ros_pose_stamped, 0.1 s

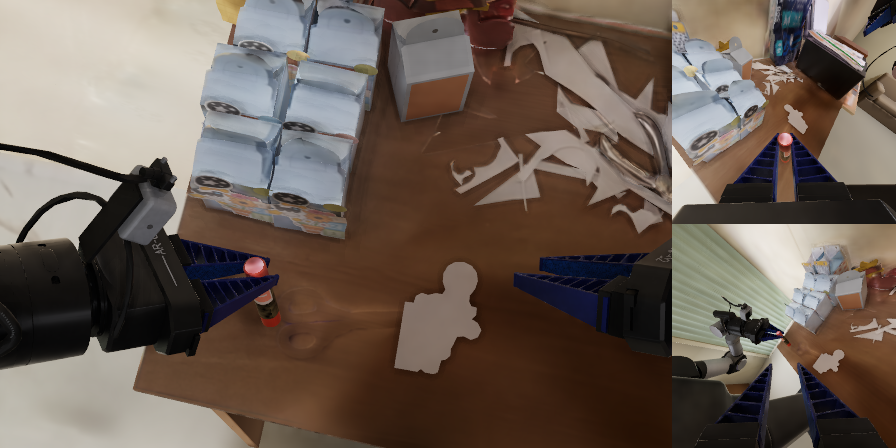R 341 -96 260, 15 85 -50, 56 -49 -67, 37. L 334 105 120, 44 -80 -42, -72 -59 36, 18. Camera 147 5 949, 28 6 -96, 20 -98 0
right_pose: {position: {x: 0.3411, y: -0.0956, z: 0.2603}, orientation: {x: -0.837, y: -0.222, z: -0.210, w: 0.454}}
right_gripper: {position: 0.0371}
left_pose: {position: {x: 0.3343, y: 0.1049, z: 0.1199}, orientation: {x: 0.797, y: -0.273, z: 0.397, w: 0.364}}
left_gripper: {position: 0.0176}

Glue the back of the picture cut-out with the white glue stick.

right_pose: {position: {x: 0.3417, y: -0.0937, z: 0.2585}, orientation: {x: -0.838, y: -0.222, z: -0.211, w: 0.452}}
right_gripper: {position: 0.0359}
left_pose: {position: {x: 0.3371, y: 0.0962, z: 0.1262}, orientation: {x: 0.817, y: -0.212, z: 0.365, w: 0.394}}
left_gripper: {position: 0.0000}
